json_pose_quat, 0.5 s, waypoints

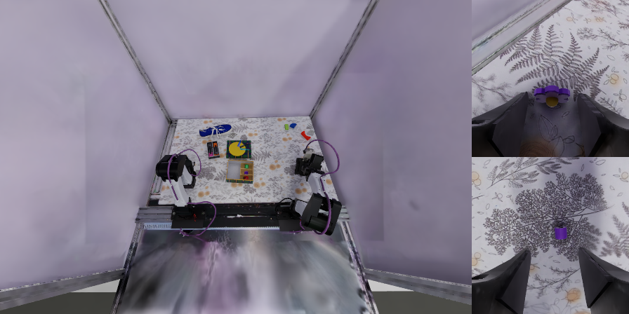R 256 -382 56, 64 -8 -76, -12 -99 0, 49. L 336 413 22, 72 66 -21, 67 -74 0, 49. Camera -169 10 958, 50 2 -86, 0 -100 -2
{"right": {"position": [0.256, -0.382, 0.056], "rotation": [0.021, 0.938, -0.058, 0.342], "gripper": 0.049}, "left": {"position": [0.336, 0.413, 0.022], "rotation": [0.227, -0.725, -0.281, -0.587], "gripper": 0.049}}

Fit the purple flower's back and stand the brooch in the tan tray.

{"right": {"position": [0.261, -0.402, 0.048], "rotation": [0.014, 0.925, -0.039, 0.379]}, "left": {"position": [0.337, 0.413, 0.023], "rotation": [0.227, -0.724, -0.282, -0.588], "gripper": 0.050}}
